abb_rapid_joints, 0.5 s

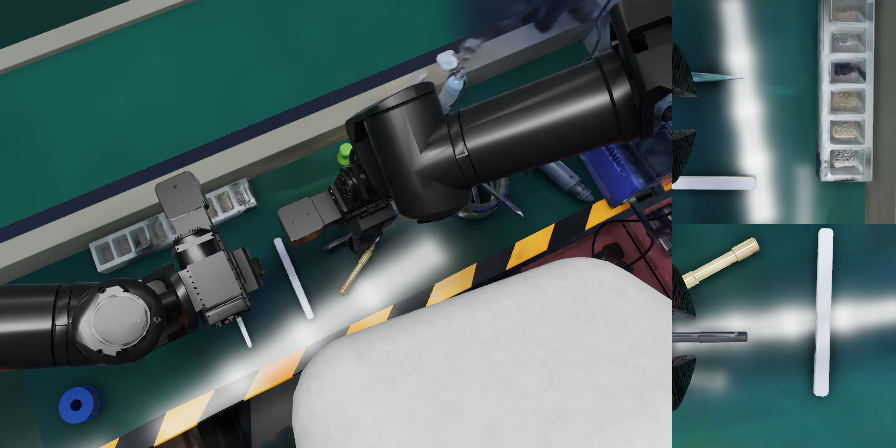R joints -95 -13 119 -108 -56 48 23, 321 27 45, -7 16 -99, 92 39 0, 26. L joints -92 66 -131 -148 138 -24 72, 256 199 93, 16 6 -98, 35 -94 0, 23. Camera 148 58 846, 23 -2 -97, -7 -100 0
T_ROB_R: MoveAbsJ [-95.4,-13.4,119.1,-107.7,-56.1,48.4,22.7], vmax, fine, tool0;
T_ROB_R: g_MoveTo 26.3;
T_ROB_L: MoveAbsJ [-91.7,66.0,-131.2,-147.8,138.5,-23.8,71.6], vmax, fine, tool0;
T_ROB_L: g_MoveTo 22.8;

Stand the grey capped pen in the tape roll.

T_ROB_R: MoveAbsJ [-90.9,-11.9,119.5,-104.1,-52.7,48.0,22.5], vmax, fine, tool0;
T_ROB_R: g_MoveTo 26.7;
T_ROB_L: g_MoveTo 23.8;
